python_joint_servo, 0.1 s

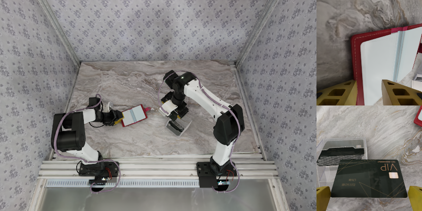R joints 36 104 95 -78 -9 -100, 269 -77 154, -4 16 -99, 70 71 9, 84. L joints 4 92 36 -17 44 -24, 282 217 20, 28 -66 -70, 27 -65 71, 24. Camera -167 -1 955, 50 0 -87, 0 -100 0
right.servo_j([0.629, 1.811, 1.662, -1.357, -0.151, -1.737])
right.gripper.move(0.084)
left.servo_j([0.077, 1.603, 0.623, -0.289, 0.764, -0.417])
left.gripper.move(0.024)

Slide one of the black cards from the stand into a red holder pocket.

right.servo_j([0.622, 1.947, 1.760, -1.367, -0.311, -1.658])
right.gripper.move(0.082)
left.servo_j([0.075, 1.608, 0.614, -0.286, 0.734, -0.421])
left.gripper.move(0.023)
